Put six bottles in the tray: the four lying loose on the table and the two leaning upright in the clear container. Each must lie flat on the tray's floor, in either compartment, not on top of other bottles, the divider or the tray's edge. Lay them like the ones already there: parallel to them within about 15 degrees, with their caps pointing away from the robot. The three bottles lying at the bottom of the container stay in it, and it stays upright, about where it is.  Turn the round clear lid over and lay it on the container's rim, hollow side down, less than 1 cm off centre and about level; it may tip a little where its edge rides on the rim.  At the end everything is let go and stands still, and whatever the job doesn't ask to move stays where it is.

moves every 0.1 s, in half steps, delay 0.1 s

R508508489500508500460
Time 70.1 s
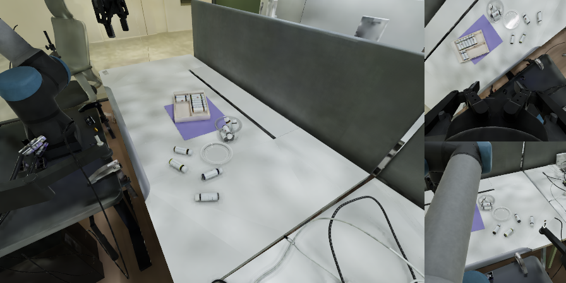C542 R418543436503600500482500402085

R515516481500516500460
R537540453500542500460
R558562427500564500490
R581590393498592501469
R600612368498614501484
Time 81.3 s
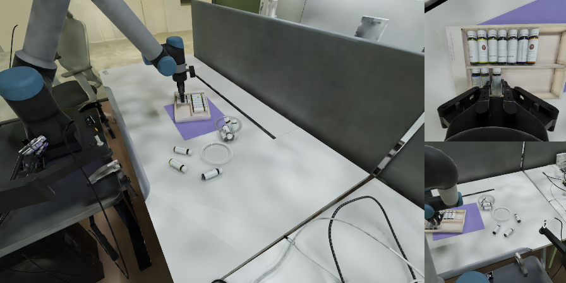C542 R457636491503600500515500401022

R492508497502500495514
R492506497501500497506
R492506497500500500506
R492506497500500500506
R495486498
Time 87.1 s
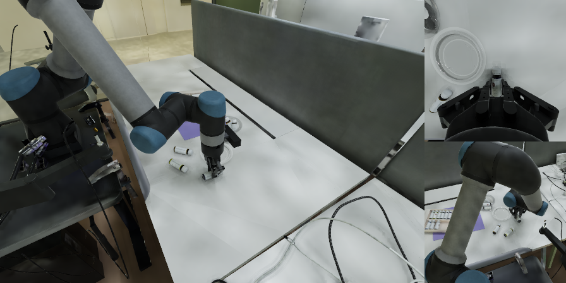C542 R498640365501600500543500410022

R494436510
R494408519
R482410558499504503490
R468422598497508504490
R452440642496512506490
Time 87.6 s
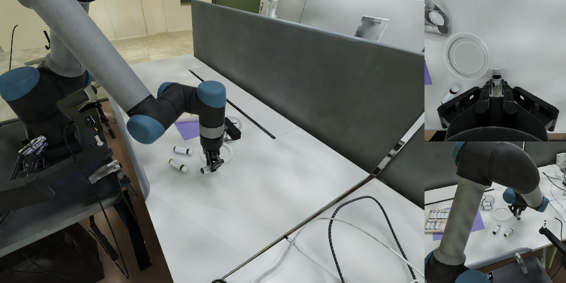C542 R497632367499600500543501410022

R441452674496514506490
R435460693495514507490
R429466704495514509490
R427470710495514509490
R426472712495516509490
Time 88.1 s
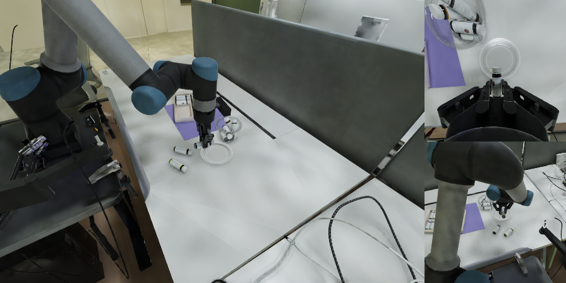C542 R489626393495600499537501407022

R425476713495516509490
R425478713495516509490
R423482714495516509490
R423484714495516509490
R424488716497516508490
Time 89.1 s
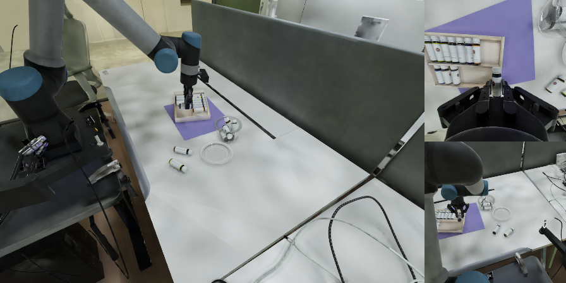C542 R467623457485599497521500402022

R442520667499512507490
R455522634498508505490
R470516588
R482510554
R490504529
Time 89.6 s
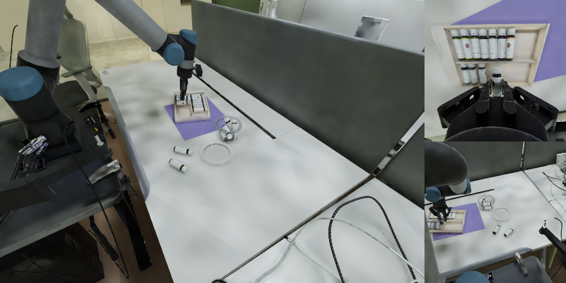C542 R459626480481598497515500401022

R495500516
R499498507
R501498502
hold
R503498496
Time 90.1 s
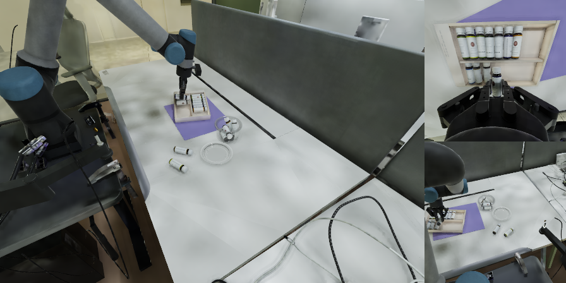C542 R457626483481598497515500401022

R503500496
R503500496
R503500496
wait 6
R497512499
R498526496
R496536497
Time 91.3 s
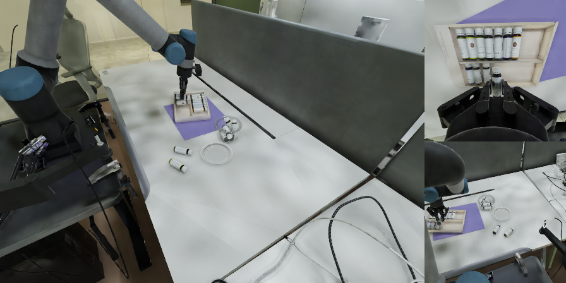C542 R458627483481598497515500401022

R496542497
R496540497
R496534497
R499528498
R502522499499500498490
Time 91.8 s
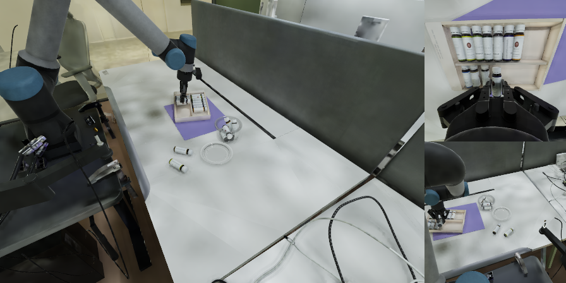C542 R458631482481598497515500401022

R504518498500500496490
R506514499501500493490
R506514499502500490490
R504514500502500486490
R502518499503500479490
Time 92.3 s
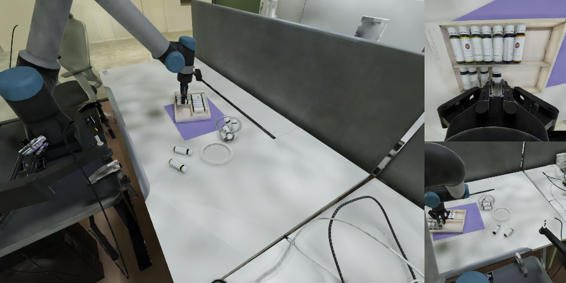C542 R459634482484599498515500401022

R497520499504500471490
R493520499503500474490
R488516499503500474490
R488510499503500483490
R488506499501500488490
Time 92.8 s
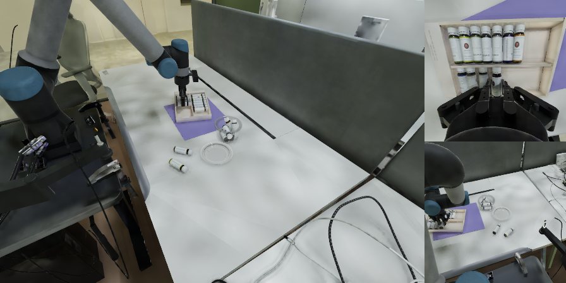C542 R459637482496600499515500401022

R489502501501500493514
R492500502501500497506
R494500501499500498506
R495500503500500500506
R496484502
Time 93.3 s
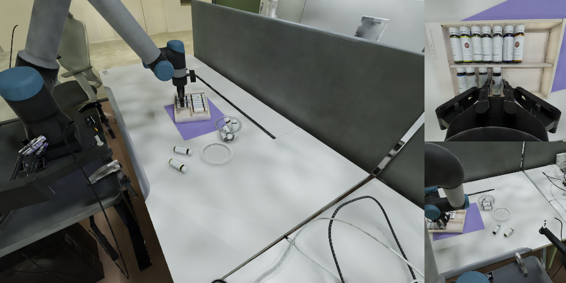C542 R458638482500600500515500401028

R496466502
R498440492500502500514
R499418480500504500514
R503424438499514498514
R506438399500522496514
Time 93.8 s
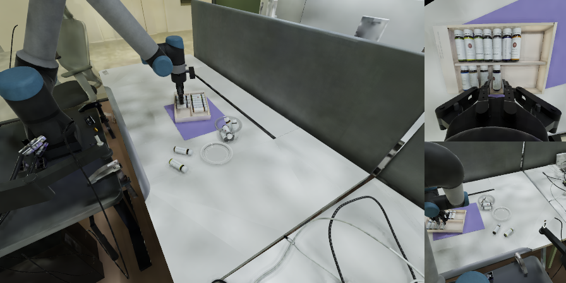C542 R457632481500600500514500401033

R511456354499530494500
R513470322499536494500
R514478302500542491500
R515482290500544491500
R515484285500546491500
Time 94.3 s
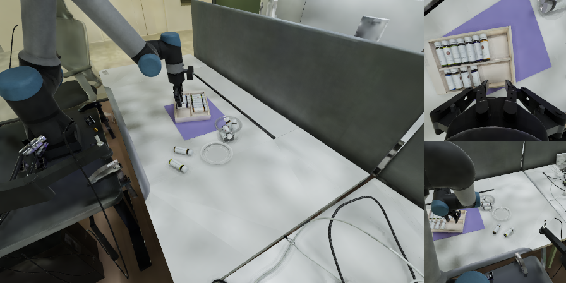C542 R459625460503600500499500400042

R514488284498546492500
R513490282498546492500
R513494282498546492500
R512496280498546492500
R512498280498548492500
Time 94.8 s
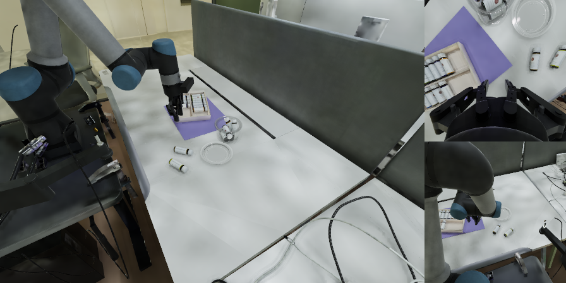C542 R461624428507600498475500403042

R514502279496548491500
R514504279496548491500
R511512287496544493500
R511520296496540493500
R507528334497530495500
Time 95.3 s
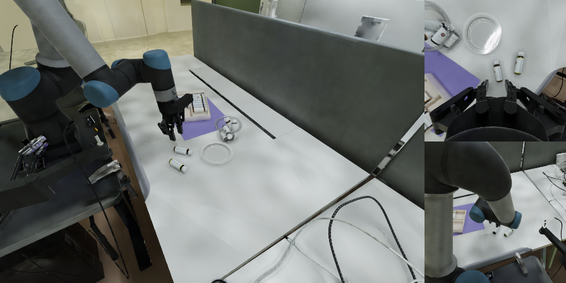C542 R463624395510599494452500412042

R504530369498522496500
R502524414499514498500
R501518448500508500500
R500512473
R502508486
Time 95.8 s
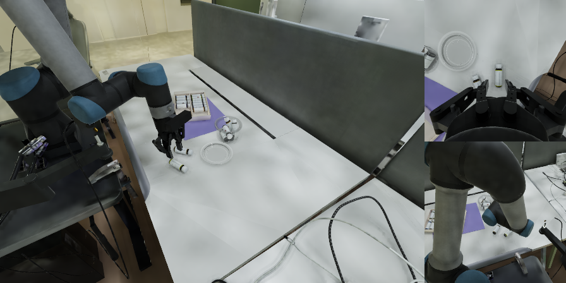C542 R464627377511599492443500418042

R503504492
R502504495
R503502496
hold
hold
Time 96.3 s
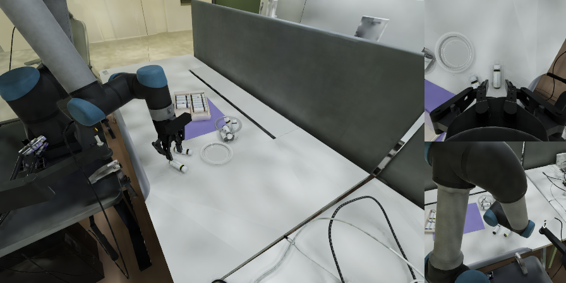C542 R464628376511599492442500418042

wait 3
R502516499
R504534498
R504558496
R507578492
R507572492
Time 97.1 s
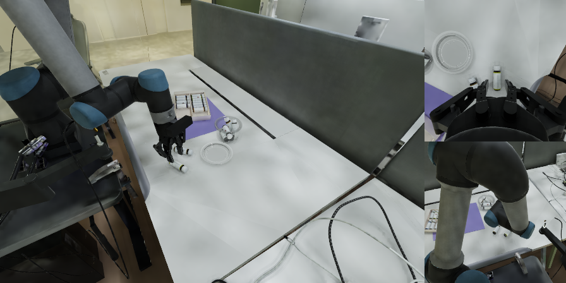C542 R464631376511599492442500418042

R506560495
R504540496
R502524499
R502514499500500500495
R500506500500500500495
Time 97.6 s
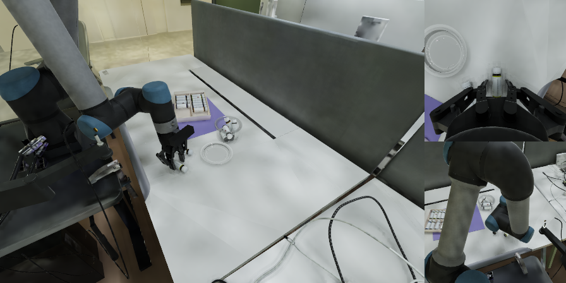C542 R465640375511599492442500418042

R500502500500500500468
R500500500500500500468
R500500500500500500473
R500500500500500500473
R500500500500500500486
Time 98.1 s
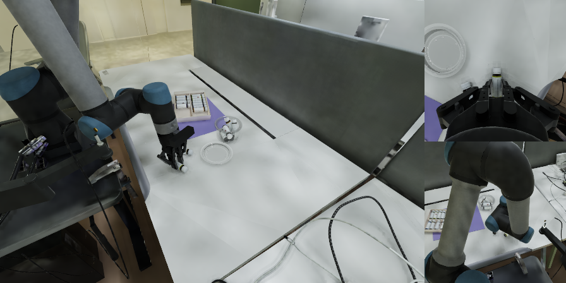C542 R465640375511599492442500418023

R500498500500500500488
R500482500500500500488
R500464500500500500488
R500434509500498500490
R499408521500496500490
R497410566501486502490
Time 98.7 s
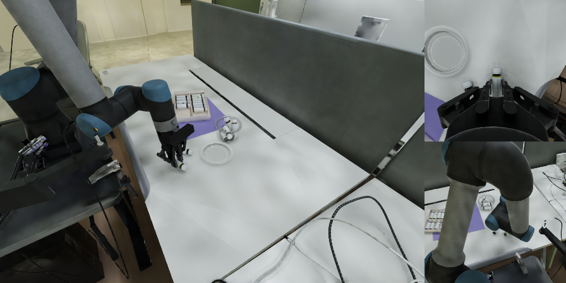C542 R465637375511599492442500418022

R494422610503476505490
R490438656504466507490
R488452689504458509490
R487460709504454509490
R486466721505450511490
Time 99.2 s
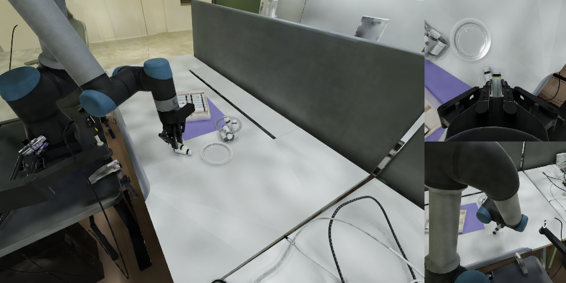C542 R464626392509599495454500411022

R487472727504450512490
R486476730504448512490
R485482732502448513490
R484486733502446513490
R484494733502446513490
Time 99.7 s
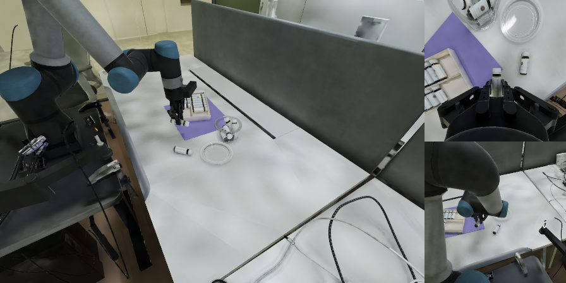C542 R463623425503600499478499402022

R482500734502446513490
R482510725502450513490
R483518718502452513490
R484524680500464509490
R486526643499472507490
